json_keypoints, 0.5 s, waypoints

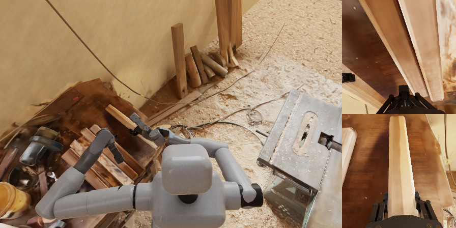R 459 294 78, 55 64 -54, 78 -63 5, 46. L 343 399 125, 34 17 -92, -54 84 -4, 0. Camera -140 43 1194, 53 1 -85, -1 -100 -2
{"right": {"points": [392.5, 218.0, 142.7, 433.3, 315.1, 76.4, 484.1, 273.9, 79.7]}, "left": {"points": [302.5, 377.6, 235.6, 338.0, 406.9, 124.4, 348.7, 390.1, 125.2]}}

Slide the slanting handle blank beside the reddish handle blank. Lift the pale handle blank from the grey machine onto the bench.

{"right": {"points": [387.2, 221.8, 139.9, 444.5, 305.1, 74.5, 460.2, 292.7, 75.5]}, "left": {"points": [302.6, 377.7, 235.7, 338.1, 407.0, 124.4, 348.8, 390.1, 125.2]}}
